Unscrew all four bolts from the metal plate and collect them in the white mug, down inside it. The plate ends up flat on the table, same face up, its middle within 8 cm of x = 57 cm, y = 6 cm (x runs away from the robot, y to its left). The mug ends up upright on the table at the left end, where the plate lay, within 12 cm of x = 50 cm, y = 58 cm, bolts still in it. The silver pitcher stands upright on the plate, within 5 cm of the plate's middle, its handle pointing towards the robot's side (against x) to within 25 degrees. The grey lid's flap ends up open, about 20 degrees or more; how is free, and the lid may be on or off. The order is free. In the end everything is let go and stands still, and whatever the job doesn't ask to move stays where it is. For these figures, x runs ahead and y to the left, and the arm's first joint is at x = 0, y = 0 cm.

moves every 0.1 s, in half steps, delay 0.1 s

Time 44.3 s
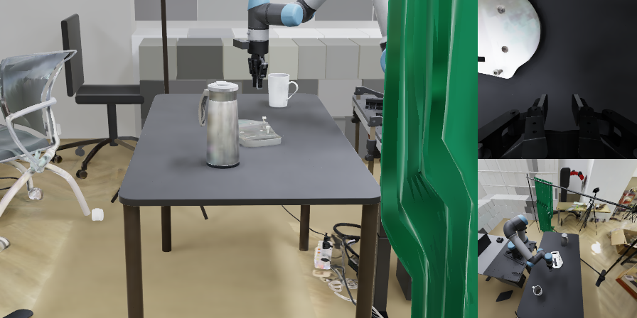C517 R516622854500600500465500594031

R511546291
R526558229
R544550274
R545540329
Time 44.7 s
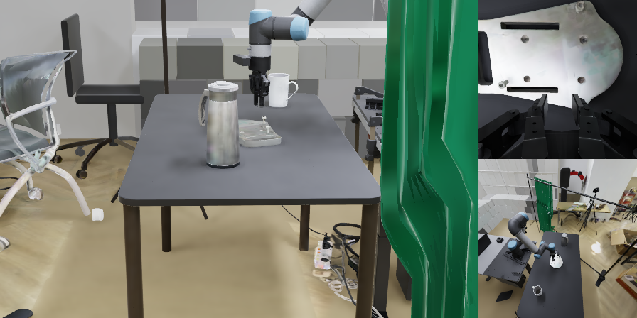C517 R517630815500600500465500594031

R535526394
R517514454
R508508487
R504506499
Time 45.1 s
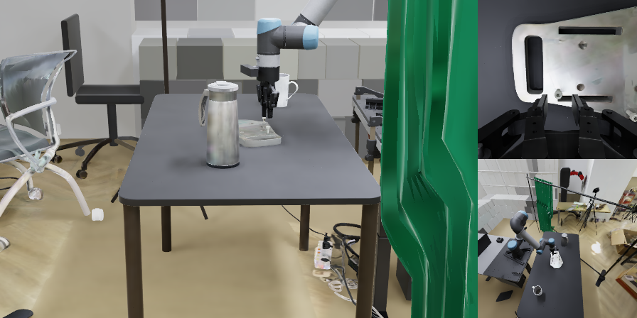C517 R522633797500600500465500594031

R504504499
R502504498
R502504498
hold
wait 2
